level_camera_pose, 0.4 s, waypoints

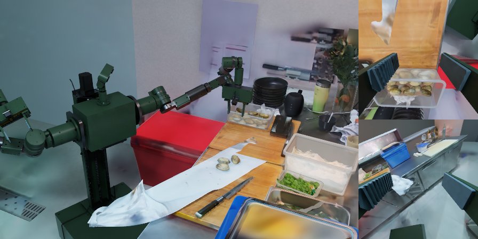R -631 741 1265, 58 38 -72, -82 28 -50, 86. L 302 907 1769, 0 100 1, -90 0 43, 70. Base. Head 48 29. Camera 1067, 0 47 88, 100 0 0
R342685566558538428418528450086 L576727692500600501410500543070 B500500500 E500500

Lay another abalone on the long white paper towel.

L583728720500600500405500532071 B500500501 E499499
